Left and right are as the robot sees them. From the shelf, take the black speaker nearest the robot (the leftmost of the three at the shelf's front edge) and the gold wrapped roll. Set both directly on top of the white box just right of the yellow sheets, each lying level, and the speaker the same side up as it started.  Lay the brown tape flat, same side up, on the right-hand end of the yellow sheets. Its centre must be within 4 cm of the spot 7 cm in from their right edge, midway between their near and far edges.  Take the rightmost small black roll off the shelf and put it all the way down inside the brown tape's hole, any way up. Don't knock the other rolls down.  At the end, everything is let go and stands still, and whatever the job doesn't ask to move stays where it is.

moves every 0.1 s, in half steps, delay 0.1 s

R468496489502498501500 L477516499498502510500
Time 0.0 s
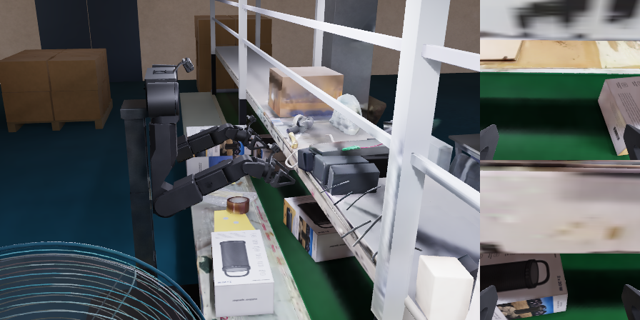C520 R549668655594532512513497401099e435684629 L529674773591538516517501401099e412684765

R437488479 L451530499496502520500
R394480457501494503500 L428548497495504528500
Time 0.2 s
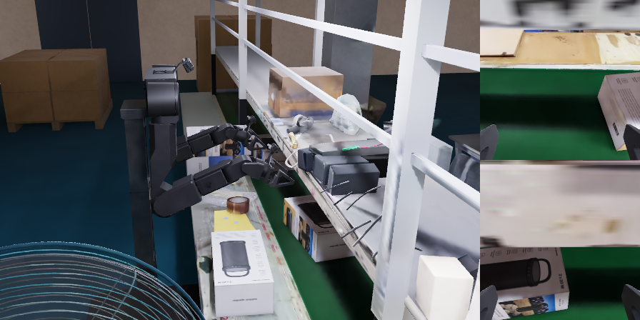C520 R544669654593533513514499401099e430683627 L526677772588545514516500401099e410683765

R376466443501492503500 L415558502495504533500
R404434407495488496492 L424564512498504536492
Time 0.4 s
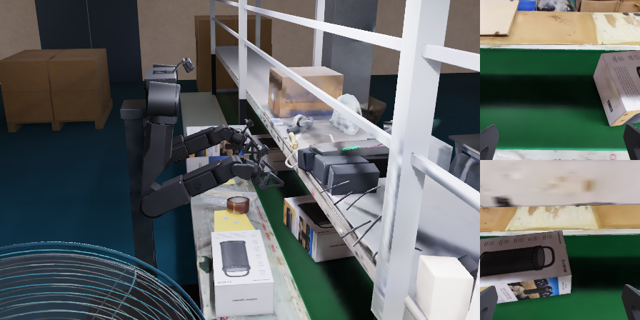C520 R532667648592536516517502401099e419680621 L519684771582555511514499401099e405682765

R440416394499482493492 L433572512498504536492
R491400369490484487487 L444580510498504538486
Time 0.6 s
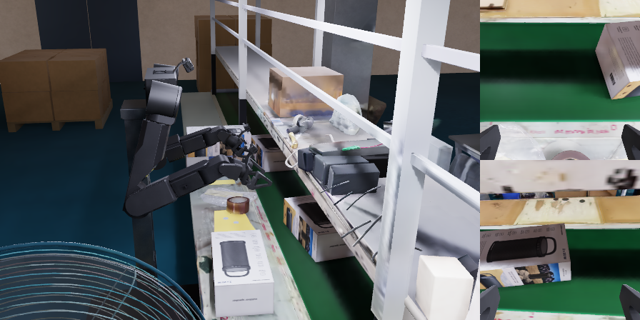C520 R525660639591534525525505403091e413674608 L513690771576565509513499401091e402682767

R511406373491482490491 L444594510497504544491
R521414373492482493486 L448600511497504544485
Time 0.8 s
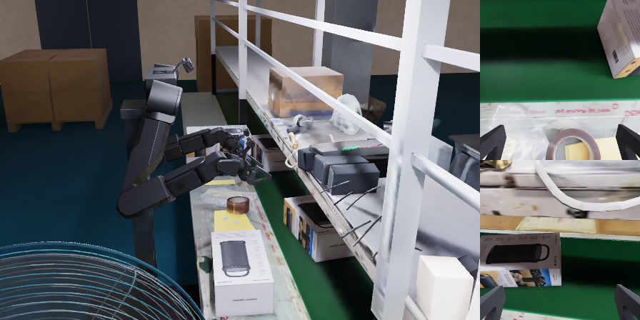C520 R525648629590529533534503406082e413665594 L508698771566575507512499401082e400681768

R526428362493486495491 L448600511497506544490
R545438367497486497490 L445602508497506544485
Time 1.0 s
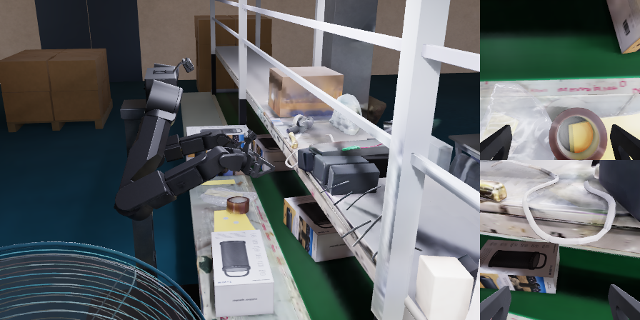C520 R527640617587527540542501409072e415655583 L504706772554584505510499401072e400680770

R565446371498486499495 L448600507497506544491
R574466398498490499500 L451592504496506542487
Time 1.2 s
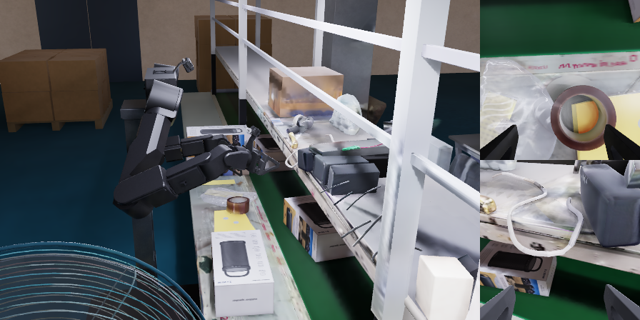C520 R532635607584527548549501413067e419646574 L499716772541591503509499400063e400680771

R575474422501496498500 L460582508498506538492
R541496467 L479546509500504522500
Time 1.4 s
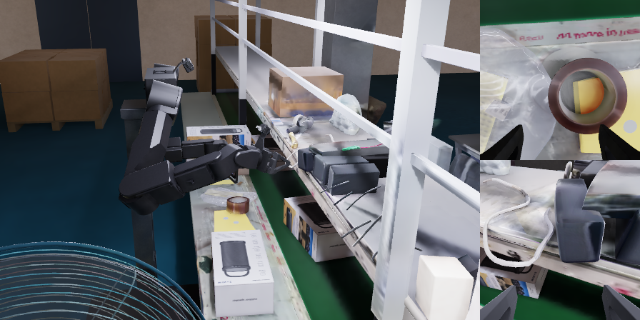C520 R539631599583525549551499414067e425641570 L493725772528596501507499400055e400680772

R519508486 L503512508502502505500
R504502500 L515492506
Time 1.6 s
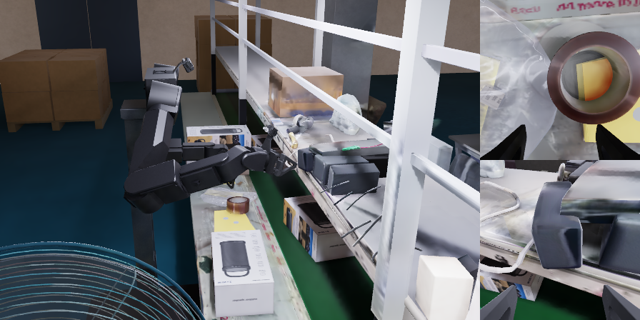C520 R541632597583526549550500414067e427639569 L491728772524597501507499400055e400680773

R502498505 L517488507
R503498503 L517488507
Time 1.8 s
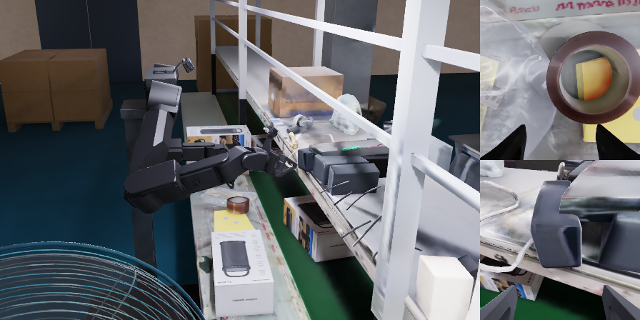C520 R541632597583526549550500414067e427639569 L491728772524597501507499400055e400680773

R503498503 L517488507
R503498503 L512490507
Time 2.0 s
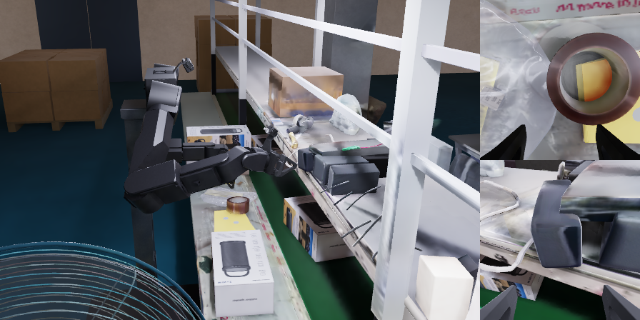C520 R541632597583526549551501414067e427639569 L492727772525597501506499400055e401680773

L507494505
L504496502
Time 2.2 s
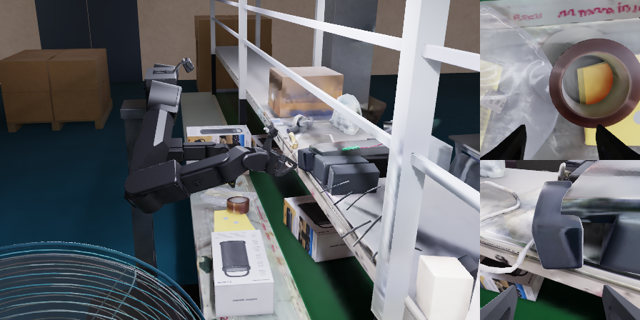C520 R541632598583526549551501414067e427639569 L493727773525597501506500400055e401680774

L503498499
L503498499
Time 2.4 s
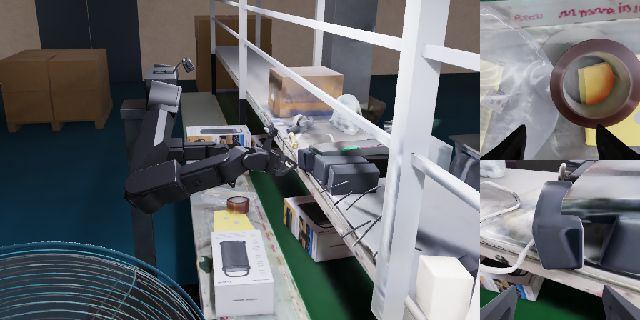C520 R541632598583526549551501414067e428639568 L493727773525597501506500400055e402680774

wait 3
R515506510 L507524503
R532512522 L517548505
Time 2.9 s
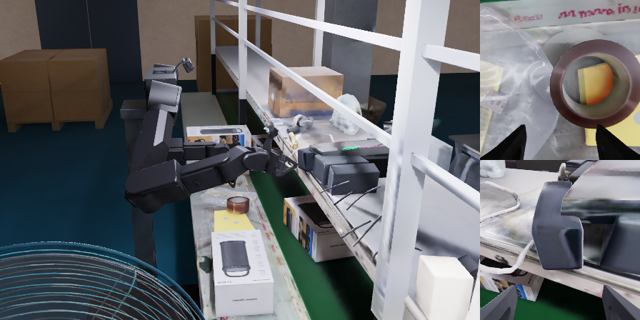C520 R542632599583525550551501414067e429639568 L494727773527596501506500400055e402680774

R539514527 L515568506
R538514524 L509572504498500506500
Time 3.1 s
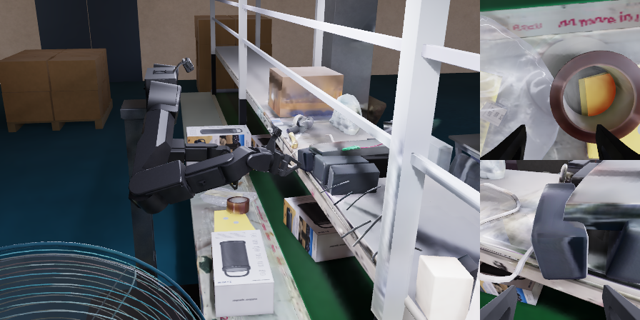C520 R546633601583525550551501414067e433640569 L497733774528596502506500400055e405680774

R532508517 L504568500498500506500
R524504514 L505564498498498506500
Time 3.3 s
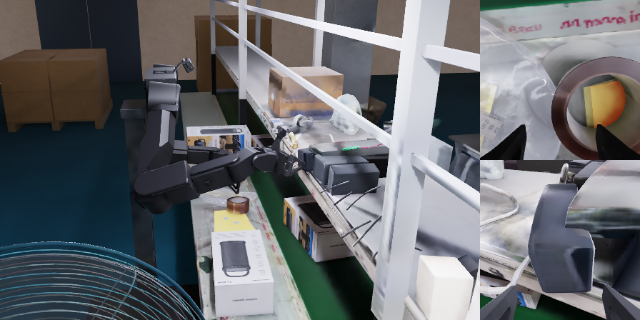C520 R549634604583525550552501414067e436640569 L498738775528596501505500400055e407680775

R521502511 L504558495498498506493
R523502513 L504556495498498504493
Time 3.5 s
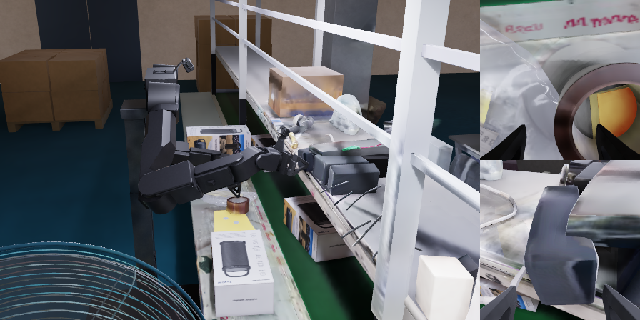C520 R552634605583525550552501414067e438641569 L499743776527596502506500400052e409681775

R523502512 L501538492
R523502512 L494522487
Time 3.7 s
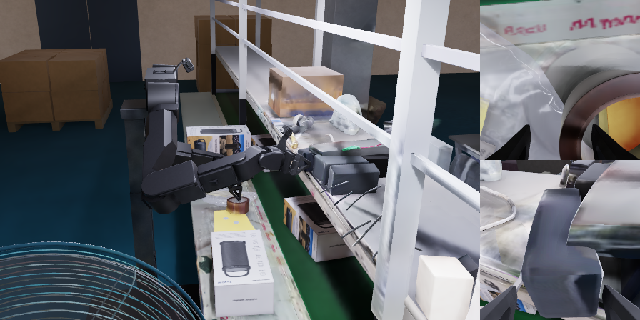C520 R554634606583525550552501414067e441641569 L500747777527596502506501400048e410681775

R521504511 L496510483
R523504513 L498506484
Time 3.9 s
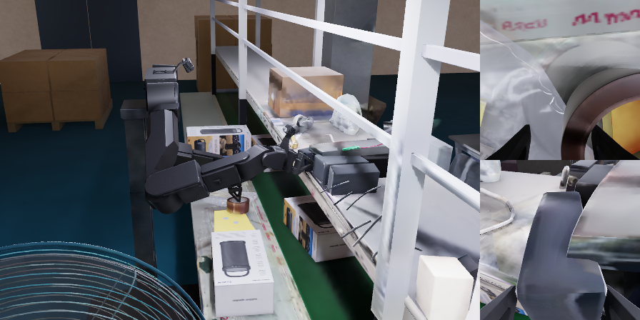C520 R556634607583525550552501414067e443641570 L500747777526596502506501400048e411681775

R514506508 L498506484
R505504504 L499506487
